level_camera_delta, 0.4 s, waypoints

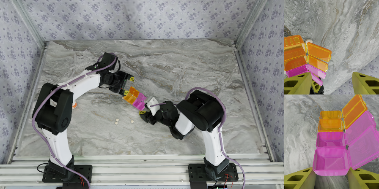R 2 951 465, -72 42 56, 62 1 79, 37. L -68 872 551, 58 78 23, 39 -52 76, 46. Camera 963, -1 87 50, 100 1 0

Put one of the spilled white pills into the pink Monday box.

R501500502500500500463 L488494482500504505499
